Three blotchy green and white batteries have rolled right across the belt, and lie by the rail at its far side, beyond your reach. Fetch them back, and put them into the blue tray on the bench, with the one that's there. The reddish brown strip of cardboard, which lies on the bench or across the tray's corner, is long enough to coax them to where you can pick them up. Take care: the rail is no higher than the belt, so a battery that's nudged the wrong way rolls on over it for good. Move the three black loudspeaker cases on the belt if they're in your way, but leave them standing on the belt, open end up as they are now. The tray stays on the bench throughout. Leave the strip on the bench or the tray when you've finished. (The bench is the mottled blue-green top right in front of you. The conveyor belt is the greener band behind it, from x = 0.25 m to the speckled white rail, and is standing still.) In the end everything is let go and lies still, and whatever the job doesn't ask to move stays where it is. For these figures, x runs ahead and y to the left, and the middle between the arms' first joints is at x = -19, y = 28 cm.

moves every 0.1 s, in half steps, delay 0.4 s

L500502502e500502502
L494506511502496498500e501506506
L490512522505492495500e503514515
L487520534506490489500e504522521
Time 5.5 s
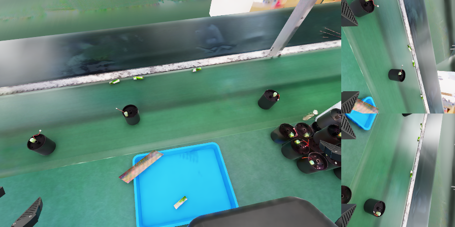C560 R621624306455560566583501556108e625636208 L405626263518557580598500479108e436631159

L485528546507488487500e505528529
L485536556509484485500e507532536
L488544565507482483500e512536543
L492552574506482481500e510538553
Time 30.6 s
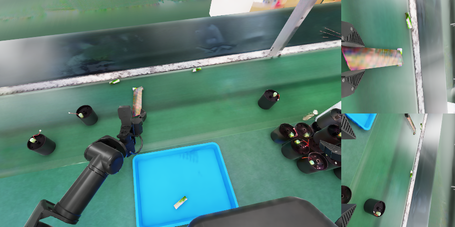C560 R621624306455560566583501556108e625636208 L458685359493557582600501508044e422635229

L501480486
L498472487
L500470488
L500470488
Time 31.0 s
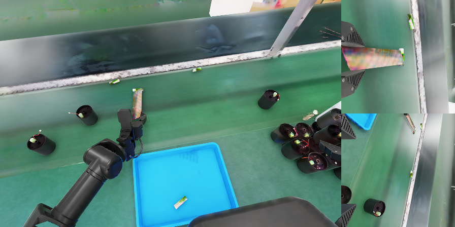C560 R621624306455560566583501556108e625636208 L458685355493558581600501508044e421635226

L500480492
L498494498
hold
hold
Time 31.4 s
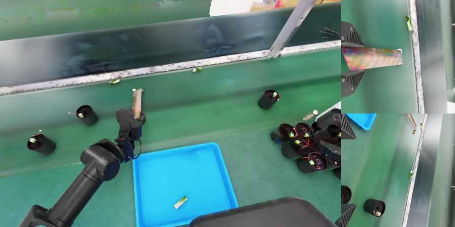C560 R621624306455560566583501556108e625636208 L458680353493558581600500508044e419634225

hold
L493498505e500498502
L477492524502496500490e504500511
L454480550506492503490e512502525
L433470575509488506490e520502536
L416464590509484506490e526500548
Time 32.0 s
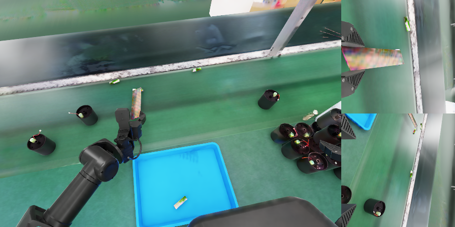C560 R621624306455560566583501556108e625636208 L458678352494558581600500508044e418633225

L405464596509482506490e530498557
L396462597507480505490e535494564
L395468592504480503490e538488568
L403474585502482500490e542482571
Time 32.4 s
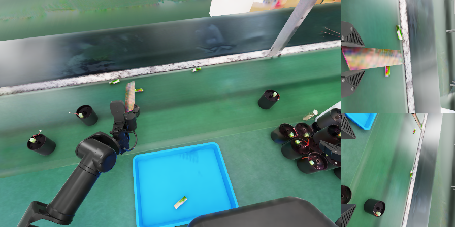C560 R621624306455560566583501556108e625636208 L451676360489555583599502512044e420634228

L413486573498482498490e544476571
L432500560495484495490e546472572
L454508550491488492490e548466568
L474518540488492490490e547462564
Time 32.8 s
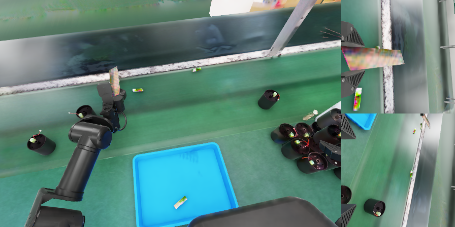C560 R621624306455560566583501556108e625636208 L429669381475551583597506526044e428632242

L496524530488494490490e544460557
L512528523488496490490e539460550
L524530515488500490490e535462541
L527524509487502492490e530468534
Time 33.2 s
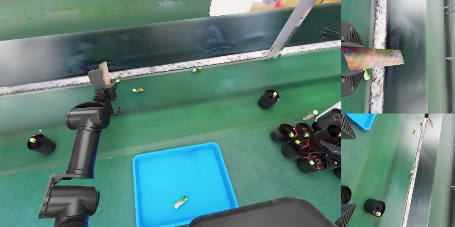C560 R621624306455560566583501556108e625636208 L418670393470555577594505534044e437627256

L524518504491502492490e522474524
L518508503495502495490e514484515
L504502501e505494505
L504496503
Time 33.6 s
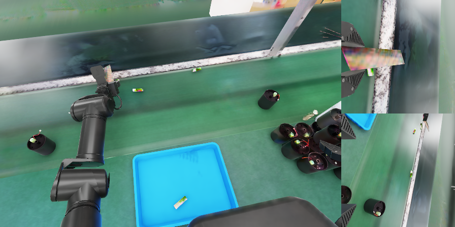C560 R621624306455560566583501556108e625636208 L420677396472564572594502535044e445620265

L502496502
hold
hold
hold
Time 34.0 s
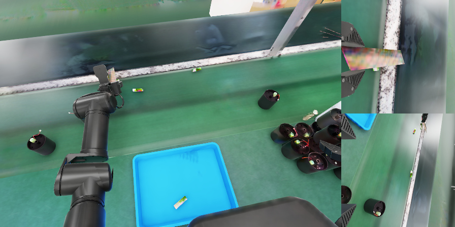C560 R621624306455560566583501556108e625636208 L423679397475568569594501534043e448617268

L500510502
L500522502
L500524498
L500522498
L500524502
L502524500
L506510489
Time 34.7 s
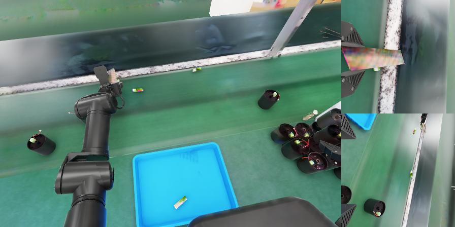C560 R621624306455560566583501556108e625636208 L423681397475567569594500534043e449616269

L511504476
L512504470
L508506479e473530471
L508506479e472522474
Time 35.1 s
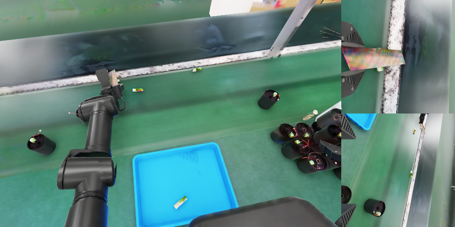C560 R621624306455560566583501556108e625636208 L424685397475567570594500534043e450615270

L505504472
L514506470
L510506479
L510506479
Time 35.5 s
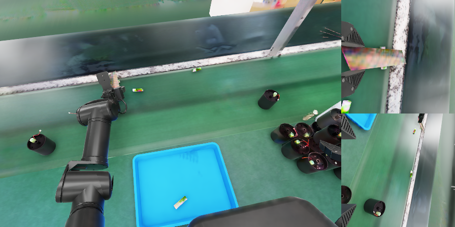C560 R621624306455560566583501556108e625636208 L426685393475567570594499534043e446623263

L511504474
L512506470
L508506477
L508506477e481510480
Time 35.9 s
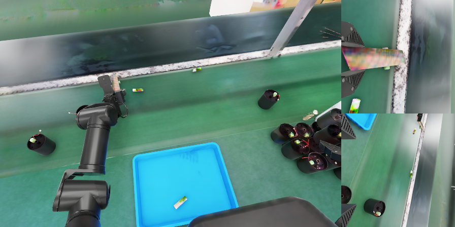C560 R621624306455560566583501556108e625636208 L427685389475567570594500534043e444628258

L509506473e480510476
L510506469
L510506478
L510506478498500498490
